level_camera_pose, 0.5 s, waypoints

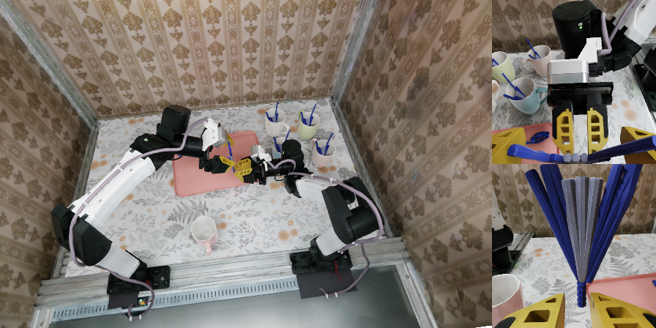R -41 748 449, -100 4 -8, -8 1 100, 15. L -56 649 452, 90 43 10, 9 4 -100, 64. Camera 961, -2 84 54, 100 2 0
R490687362400504492492501600015 L486662363590543510509504400064

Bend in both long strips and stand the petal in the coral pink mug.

R490687362400504492492501600016 L484662362590542510509504400059
